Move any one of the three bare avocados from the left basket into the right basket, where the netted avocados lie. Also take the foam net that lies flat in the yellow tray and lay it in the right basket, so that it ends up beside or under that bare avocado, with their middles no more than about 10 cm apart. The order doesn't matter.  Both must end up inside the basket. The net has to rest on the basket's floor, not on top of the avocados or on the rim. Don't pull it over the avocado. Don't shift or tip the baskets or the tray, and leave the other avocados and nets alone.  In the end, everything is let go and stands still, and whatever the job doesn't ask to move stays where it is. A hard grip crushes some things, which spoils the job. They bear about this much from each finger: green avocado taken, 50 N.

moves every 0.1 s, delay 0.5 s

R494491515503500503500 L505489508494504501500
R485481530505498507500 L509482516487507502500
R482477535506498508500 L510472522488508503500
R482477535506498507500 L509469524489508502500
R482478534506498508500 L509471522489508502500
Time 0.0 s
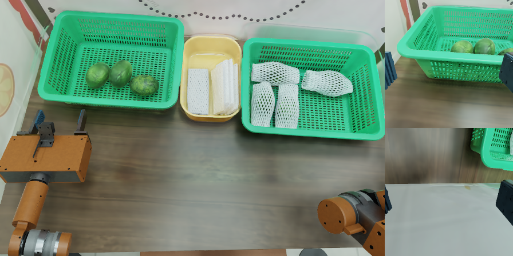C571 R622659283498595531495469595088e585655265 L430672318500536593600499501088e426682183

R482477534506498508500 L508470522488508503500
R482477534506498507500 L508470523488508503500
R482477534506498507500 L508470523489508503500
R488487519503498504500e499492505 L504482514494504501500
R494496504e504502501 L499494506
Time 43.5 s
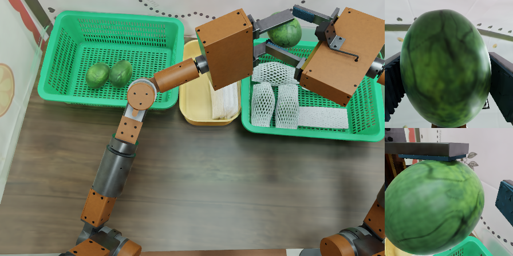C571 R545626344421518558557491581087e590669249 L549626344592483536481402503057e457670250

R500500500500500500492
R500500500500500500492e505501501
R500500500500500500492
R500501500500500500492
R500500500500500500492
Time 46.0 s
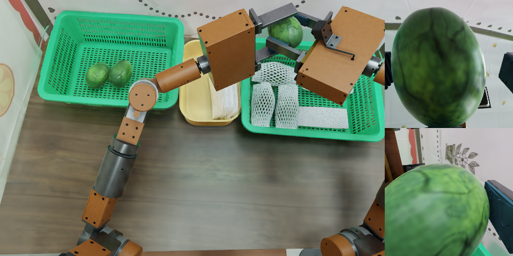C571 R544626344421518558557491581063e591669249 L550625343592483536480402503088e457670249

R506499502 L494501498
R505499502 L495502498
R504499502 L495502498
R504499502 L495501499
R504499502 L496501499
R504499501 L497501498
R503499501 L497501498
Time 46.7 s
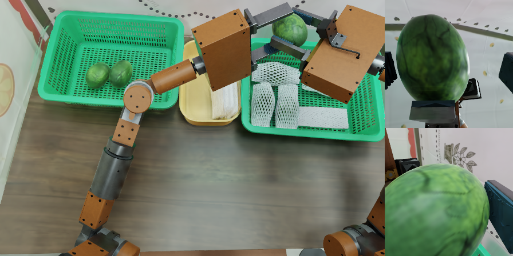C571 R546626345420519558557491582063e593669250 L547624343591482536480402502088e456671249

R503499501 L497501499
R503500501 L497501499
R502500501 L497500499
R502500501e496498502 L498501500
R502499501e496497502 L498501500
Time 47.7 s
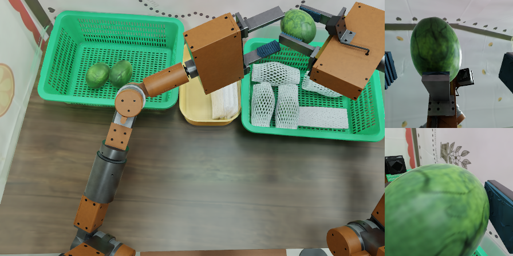C571 R550625346421519558557491581063e594668252 L544625341591482536479402502088e453672247

R502500501 L497501499
R502500501 L498501499
hold
hold
hold
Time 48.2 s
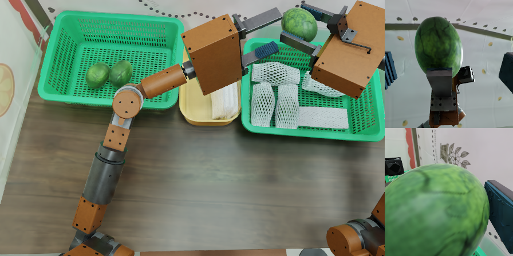C571 R550625347420519558557491582063e594668253 L543625341591482536480402502088e453672247

hold
R502504501500500497500e501499502
R508517503501500489500e500497505
R516532504501500479500e499495507
R526543503500499472500e499493510
R536549500499497467500e499492511
R545551494497496464500e499491513
R552547486494494464500e499490513
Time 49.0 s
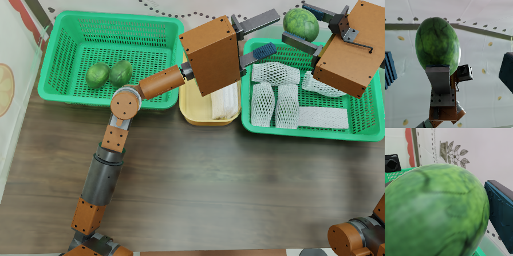C571 R552627347421522558557488582063e595667254 L542625340591482536480402502088e452673246

R555539478490493466500e498489514
R552530472488493470500e498489514
R547521469487493475500e499490511
R537512469487493482500e499491510
R526505475490495487500e499493508
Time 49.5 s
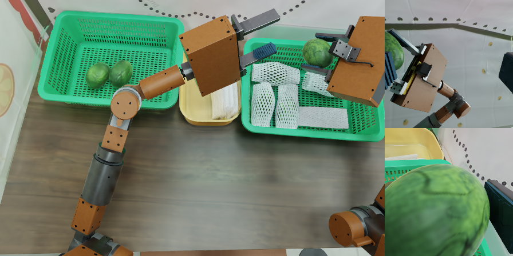C571 R572653346446566552535461585063e595664259 L542625340591482536480402502088e452673246

R513501486495497493500e499496504
R505501495e500499501
hold
hold
hold
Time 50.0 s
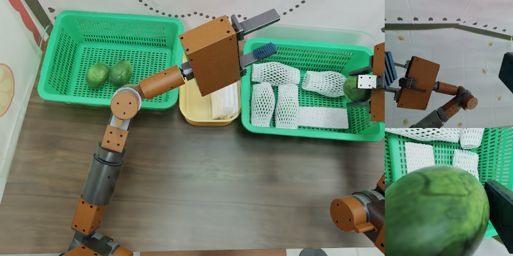C571 R597666330479593529505471596063e594659265 L542625340591482536480402502088e452673246

hold
R498505500498500499500
R497511500496500497500
R497514500496500497500
R496514500496500497500
R496514500495500497500
R497513500496499497500
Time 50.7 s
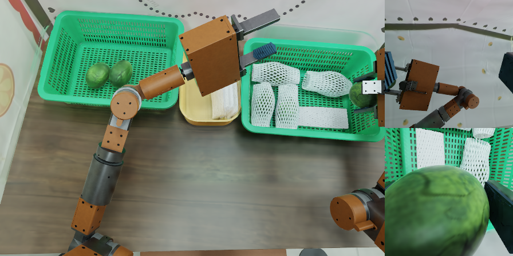C571 R600666328483595526502474597063e594658266 L542625340591482536480402502088e452673246

R497513500496499497500
R497514500496500497500
R497513500497500498500
R497513500497500498500
R497514500497500497500
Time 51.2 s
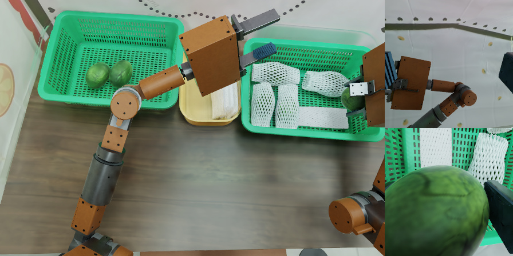C571 R598673328489598518501482598063e593659265 L542625340591482536480402502088e452673246

R498514499497500497500
R498513499497500498500
R497513500497500498500
R498508500
R499507500498500499500
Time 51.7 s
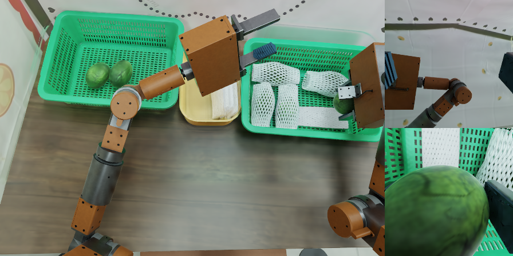C571 R596680329493599512499488599063e593660263 L542625340591482536480402502088e452673246

R499509500
R499509500
R500508499
R500508499499500499500
R499507500
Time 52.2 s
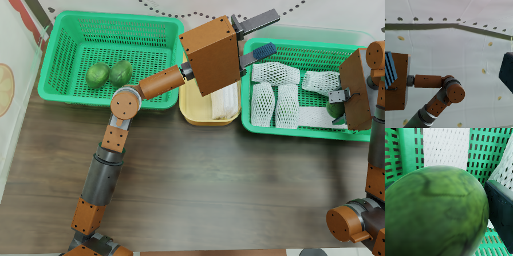C571 R595687328497600507498493600063e592661262 L542625340591482536480402502088e452673246

R500506500
R500505500
R500504500
R499504500499500500500
R499504499
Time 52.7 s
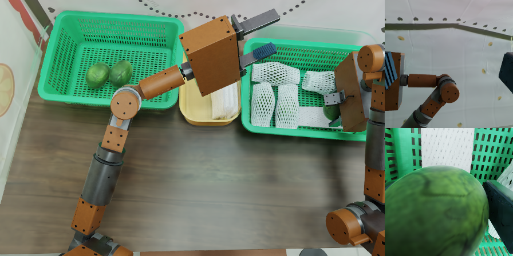C571 R595691329498600506498494600063e592662261 L542625340591482536480402502088e452673246

R500504500
R500503500
R500503500
R500503500499500499500
R500502500
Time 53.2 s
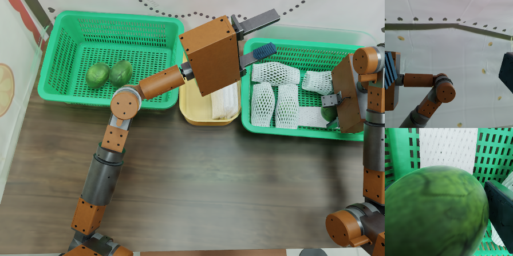C571 R594693329499600505498495600063e592662260 L542625340591482536480402502088e452673246

R500502500e505502500
R500502500e505502499
R501502500
R500503500
R500503500
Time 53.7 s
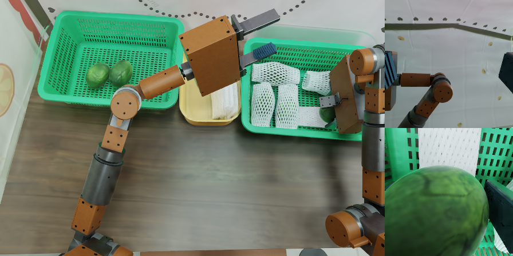C571 R594695328499600504498496600063e593663260 L542625340591482536480402502088e452673246

R500502500
R500502500
R500502499
hold
hold
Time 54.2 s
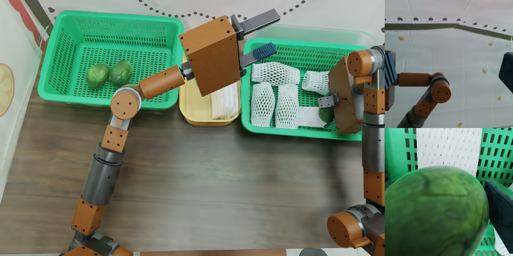C571 R594696329499600504498496600063e594663259 L542625340591482536480402502088e452673246

hold
hold
hold
R500501500499500499514
R500501500499500499513
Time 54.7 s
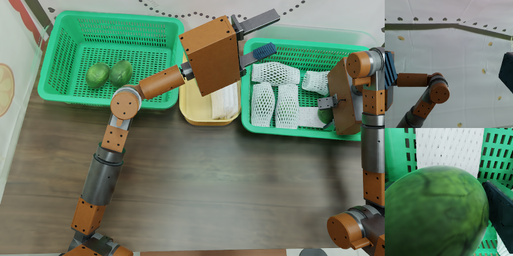C571 R594697329499600504498496600063e594663259 L542625340591482536480402502088e452673246

R500500500500500500506
hold
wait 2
R500487500
R500475500
R500469502502501500500
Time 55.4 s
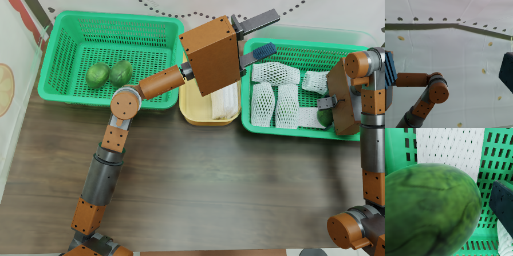C571 R594697328500600504498496600076e594663259 L542625340591482536480402502088e452673246

R501468501
R502466501504502500500
R504463501506503500500
R506460500508505500500
R508457499510506500500
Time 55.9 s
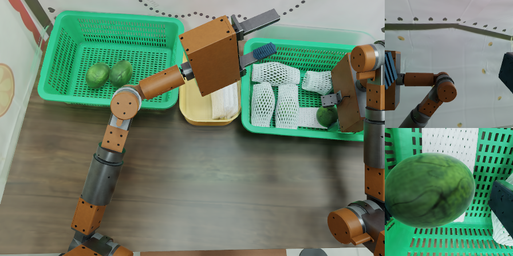C571 R594691328500600503498497600076e593661262 L542625340591482536480402502088e452673246

R504475499506503500500
R501494501
hold
hold
hold
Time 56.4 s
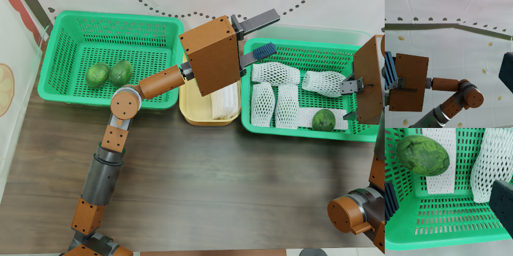C571 R597671328501599514505486599076e592656267 L542625340591482536480402502088e452673246

hold
hold
hold
hold
hold
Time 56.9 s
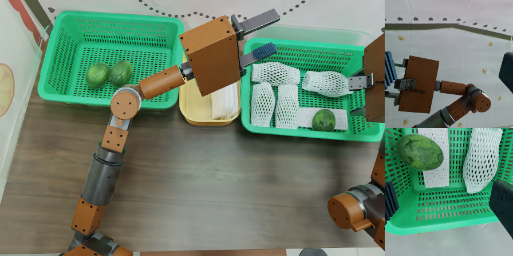C571 R598666328501598518507482598076e592655268 L542625340591482536480402502088e452673246

hold
hold
hold
hold
hold
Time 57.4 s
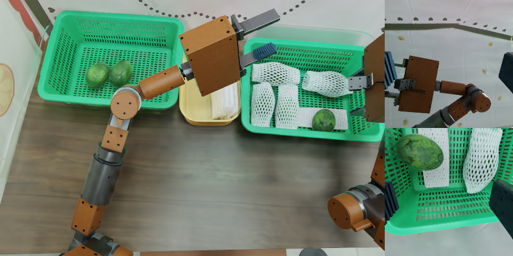C571 R598666328501598517507482598076e592655268 L542625340591482536480402502088e452673246

done
